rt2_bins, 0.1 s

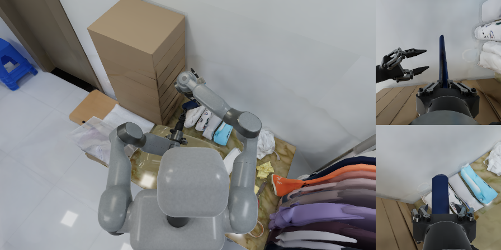R 695 -103 284, 36 -24 -90, -85 -49 -21, 77. L 674 -32 225, 94 -30 13, 16 9 -98, 13. Camera -103 -16 1359, 50 -2 -87, 0 -100 2

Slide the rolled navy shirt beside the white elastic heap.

0 129 130 128 129 128 127 36 128 128 129 130 127 128 255
